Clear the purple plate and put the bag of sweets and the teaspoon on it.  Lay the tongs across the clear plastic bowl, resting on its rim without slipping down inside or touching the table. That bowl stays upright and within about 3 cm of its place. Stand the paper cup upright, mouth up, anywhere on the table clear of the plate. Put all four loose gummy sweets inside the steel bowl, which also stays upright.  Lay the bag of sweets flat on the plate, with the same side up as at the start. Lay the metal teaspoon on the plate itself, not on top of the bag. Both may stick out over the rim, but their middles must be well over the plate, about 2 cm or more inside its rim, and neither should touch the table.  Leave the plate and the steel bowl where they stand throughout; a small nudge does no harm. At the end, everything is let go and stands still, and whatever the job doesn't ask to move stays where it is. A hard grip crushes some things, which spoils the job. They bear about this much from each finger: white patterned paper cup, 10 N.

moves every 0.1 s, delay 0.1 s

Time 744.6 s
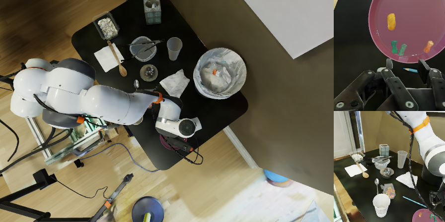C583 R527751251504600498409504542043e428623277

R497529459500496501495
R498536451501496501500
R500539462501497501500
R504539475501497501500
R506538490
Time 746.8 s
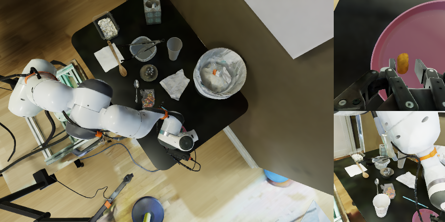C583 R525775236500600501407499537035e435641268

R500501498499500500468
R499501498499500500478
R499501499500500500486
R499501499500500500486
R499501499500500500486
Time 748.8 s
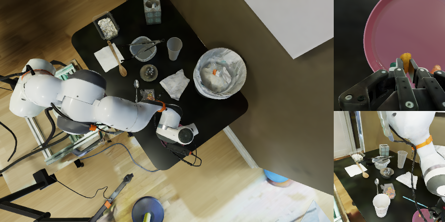C583 R523766247500600500406500535015e432631274

R441478591500501501490
R441478586
R443476583
R444476583500501499490
R445476583
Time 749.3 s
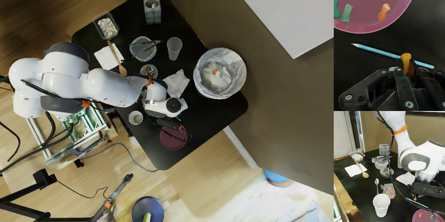C583 R508763281499600500406499533015e425617289

R445477584
R446477584
R447478584500501499490
R448478584
R448479583
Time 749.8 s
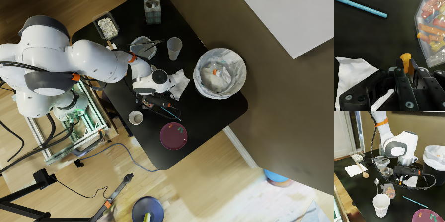C583 R492760313499600501405499532015e417608302

R449480581499500499490
R452486576
R455493571
R466514548
R477532526
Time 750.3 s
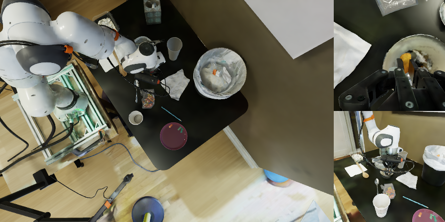C583 R477759344499600501405499531015e411605314

R488542507
R495546498
R499532498
R502516501
R503503504
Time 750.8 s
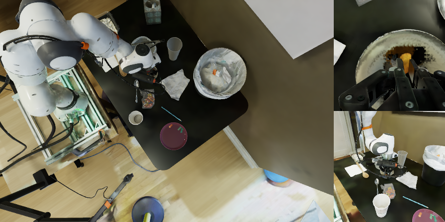C583 R471773347499600500405499531015e416612320

R503495505
R502493504500500499514
R500493503500500499514
R499494502500500499514
R498494501501500500505
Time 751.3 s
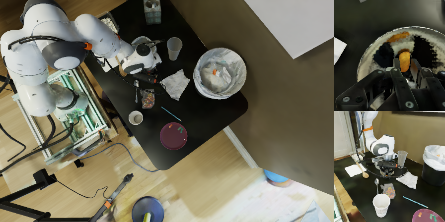C583 R473774347500600499405500531026e417614321

R498495501
R497495500
R496497499
R495498499
R495499499
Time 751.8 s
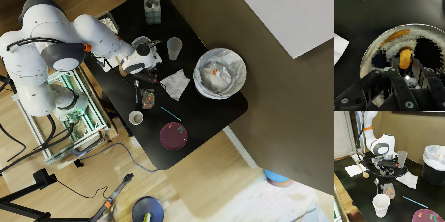C583 R473773348500600500405500531029e417613320

R496500500
hold
hold
hold
hold
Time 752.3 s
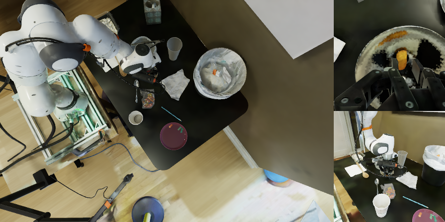C583 R472772348500600500405499531029e416612319

hold
R501480500
R501461500
R508446485499499500513
R513438470499498500513
R523454447499495501510
R531475428499493501500
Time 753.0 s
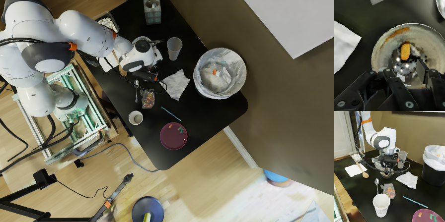C583 R476759345501600501405501531041e411606315

R536494418498491501500
R539506417498491501500
R541511421499490502500
R546512426499490502500
R549513427499489502500
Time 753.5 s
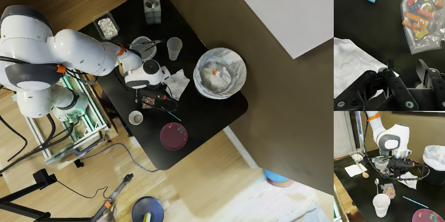C583 R489754314502600500403502524042e411603302

R551515428499489501500
R552516427499489501500
R553517426500490501500
R553517426500490502500
R554517426500490502500
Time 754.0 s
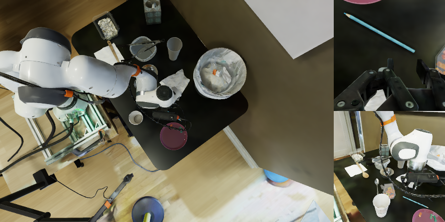C583 R504755285504600499401504514042e419609290

R555517427500490502500
R555518428500489501500
R551518437501490501500
R546519444501491501500
R537518462501493501500
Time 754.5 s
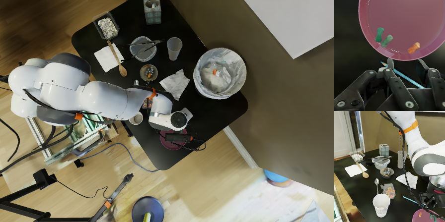C583 R520756256504600498400504505042e426619279

R530517476501494501500
R522515492502495501500
R516513501502496502500
R512511504502496502500
R509509504501497502500
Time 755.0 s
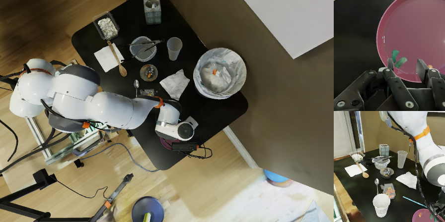C583 R526758247504600498400504501042e430626274

R508509503501497501500
R506509503501497501500
R506509503
R505507502
R504503501
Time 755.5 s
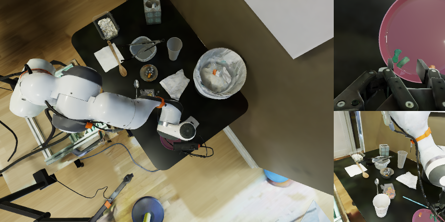C583 R528760247503600498400503499042e431629274

R502500501
R501498501
R499497501
R499498501
R498499502
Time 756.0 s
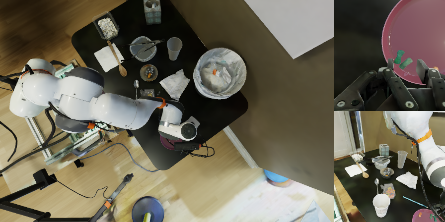C583 R529761247503600498400503498042e432630274

R498499502
R498499501
R498499501
R498499500
R498499500
R497499500
R497499500
R497499500
R497499500
R498499500
R498498500
R499498499
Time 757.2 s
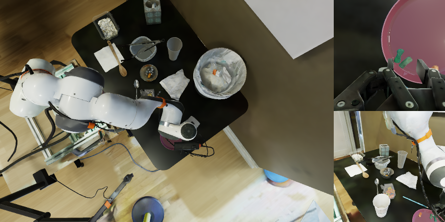C583 R529761248503600499400503498041e432630274

R499498499
hold
hold
hold
hold
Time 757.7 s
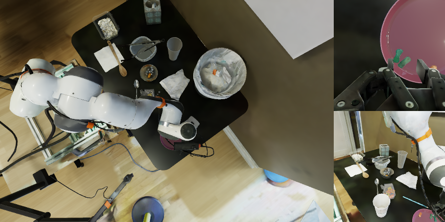C583 R528760247503600499400503498041e431629274

hold
R500502502500512500494
R499503504501523500494
R498505507501538499500
R497506509500547499500
R496507509500549499500
R497508508499546499500
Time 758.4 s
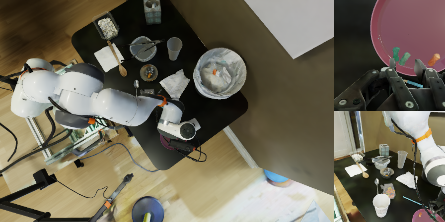C583 R527762249502600500405502533035e432629278

R498510506499540499500
R499513504498534499500
R499523501498523500500
R499534499498515501500
R502539497498509501500
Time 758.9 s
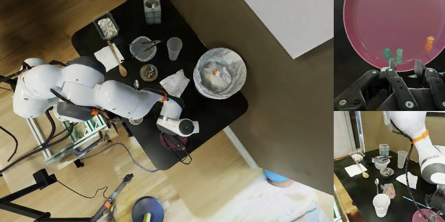C583 R524764253500600499426500568035e433630283

R504540496498506501500
R509530496498504500500
R513520496498503499500
R514513496498503498500
R514510496498503498500
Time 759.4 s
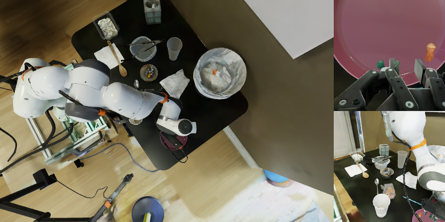C583 R522773253497600499429498570035e436635283

R513510497498503498500
R512510497498503498500
R511510497498503498500
R511510497498503498500
R511510497498503498500
R509510497
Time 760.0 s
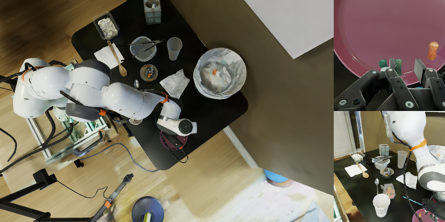C583 R523773252498600499430500571035e436635283

R507508498
R504505498
R502505499500500500465
R500505499500500500465
R499505499500500501469
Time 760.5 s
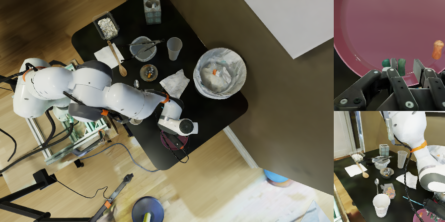C583 R525774252500600498431502572027e437637283

R497506501500500501479
R495506502501499501489
R495506502501499502493
R495506502501499502493
R495506502501499502493
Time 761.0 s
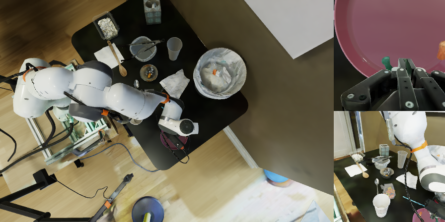C583 R526774251500600497431502572008e437638283

R495506502
R495506502
R495506502
R495506502
R495506502
R495506502
R495506502
R495506502
R495506502
R495506502
R495506502
R495506502
R495506502501499502514
R495506502501499502508
R495506502501499502507
R497502502
R498501502
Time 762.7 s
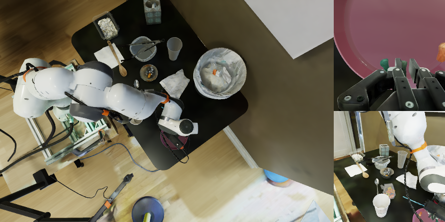C583 R525775251500600497431502572017e437638283

R498501502
R498501502
R498501502
R498501502
R498501502
R498501502
R498501502
R499498501
R500495500
R500490500
R501486499
R501474500500500500500
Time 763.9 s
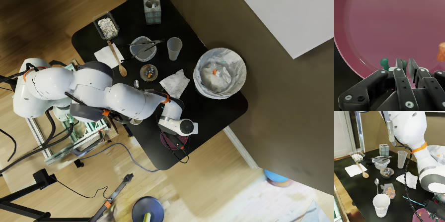C583 R525775251499600498431501572016e437638283

R501462500501500499500
R501454504502500497531
R499449507503500495531
R494459508503500496527
R490470507503499498518
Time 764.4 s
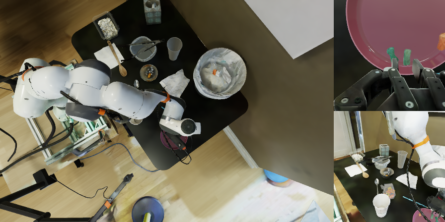C583 R529767252503600498431504572033e436635283

R489480506502499499508
R489486504
R490488503
R492488502
R493488502
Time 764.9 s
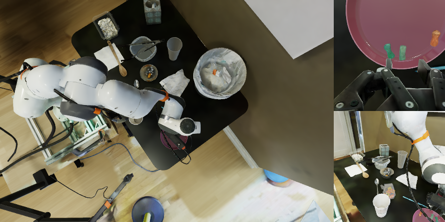C583 R528764253503600499431503573046e434631283

R495491501
R496495501
R498499500
R500502500
R501504500
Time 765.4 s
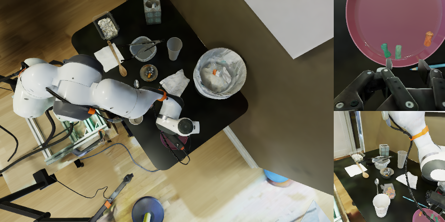C583 R526760253504600500430503572046e432627283

R502503500
R503502500
R503502499
R503502499
R503502499
R503502499
R503502499
R503502499
R503502499
R503502499
R503501499
hold
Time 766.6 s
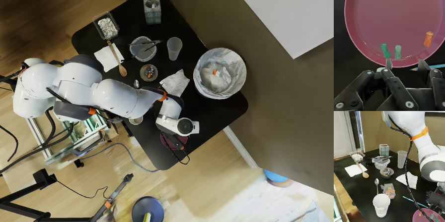C583 R526761253504600500431503572046e432627283

hold
hold
hold
hold
hold
R500501494500490501480
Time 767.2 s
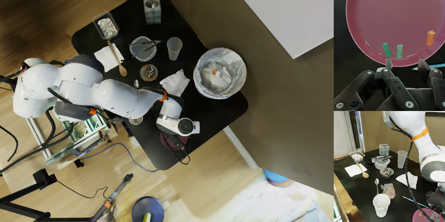C583 R527761253505600500431503572046e432628283

R502503489500480501480
R505506482501469502484
R506508477501461503494
R506513478500463503500
R507518480499467503500
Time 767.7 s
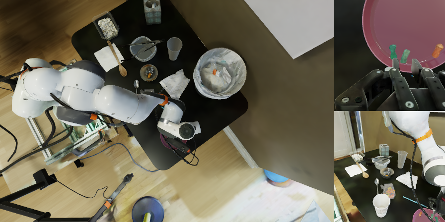C583 R528762249504600502412503548026e433631279

R506526489500478503500
R506532496500487503500
R505531500500493502500
R504528501499496502500
R504517500499498502500
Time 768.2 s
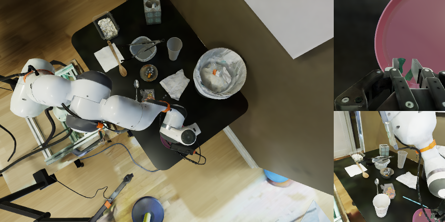C583 R529772245502600503404501528026e435639274

R504508499
R504502498
R502501499
hold
hold
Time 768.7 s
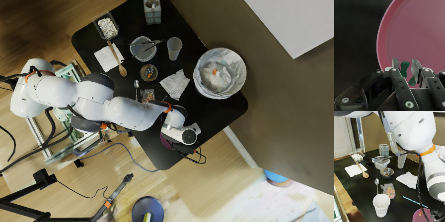C583 R531775245502600503404501528026e437643274

hold
hold
R498501500
R498501500
hold
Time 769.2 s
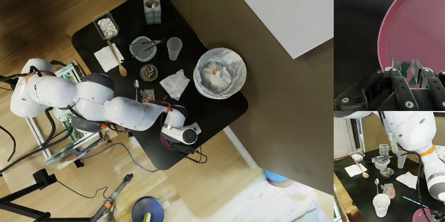C583 R531775245502600502403501526026e437643274

hold
R499501500500501500475
R499501500500500500475
R499501500500500500478
R500501500500500500488
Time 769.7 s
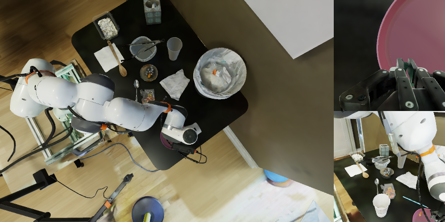C583 R530775245501600502404500526012e437642273

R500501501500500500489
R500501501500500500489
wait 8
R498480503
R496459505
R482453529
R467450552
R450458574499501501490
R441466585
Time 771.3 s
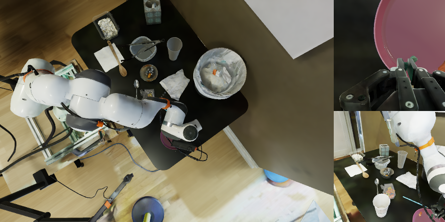C583 R529768252501600503404500527012e435636277

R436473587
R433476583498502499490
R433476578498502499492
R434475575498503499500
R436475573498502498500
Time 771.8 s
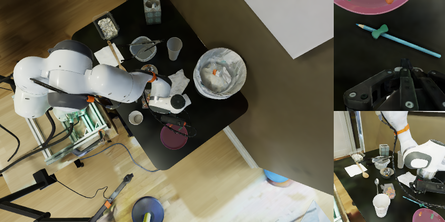C583 R512764287498600503404498527001e428620291

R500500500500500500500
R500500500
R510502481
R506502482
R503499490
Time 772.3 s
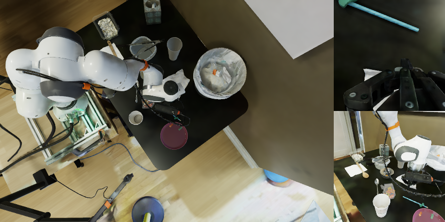C583 R505764299498600502404497529001e425615297

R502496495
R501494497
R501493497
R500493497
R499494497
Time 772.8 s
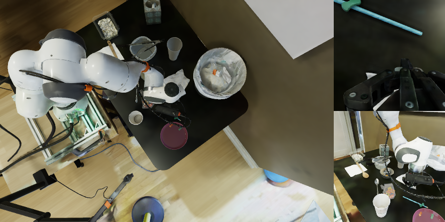C583 R506764297498600502404498528001e426616296

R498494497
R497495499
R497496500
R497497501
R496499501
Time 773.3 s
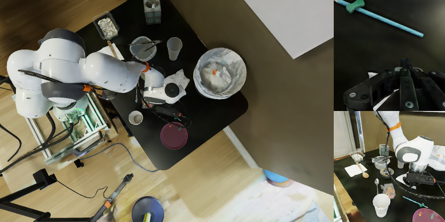C583 R507763296498600502404498527001e425616296

R496500501
R496501501
R498501501
R499500501
hold
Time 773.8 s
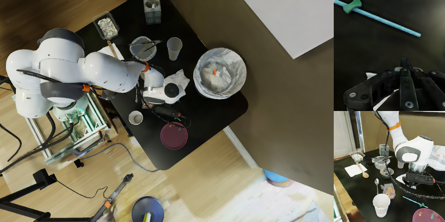C583 R506763297498600503404497528001e425615296

hold
hold
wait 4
R513499480499512500540
R525497461498522499540
R539495440498534499540
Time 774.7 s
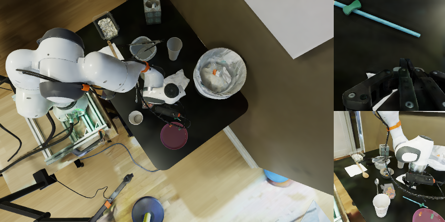C583 R506762295498600503405498532009e425615296

R548495428498541500532
R546500437498537501522
R541505449499531501514
R528511472499520502500
R518513489500512502500
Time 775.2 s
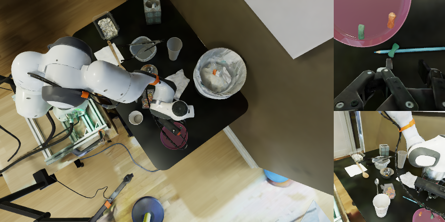C583 R519757272502600500426501567046e427619293

R512513498500507502500
R508511501500505502500
R507509501500504502500
R506508501500503502500
R506507500
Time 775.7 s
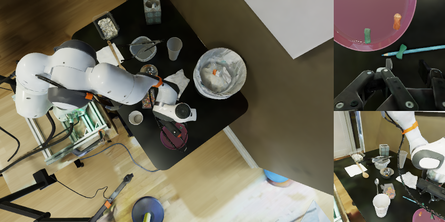C583 R521759270501600500430501572046e429622292

R505506499
R503504499
R501501499
hold
R499498499
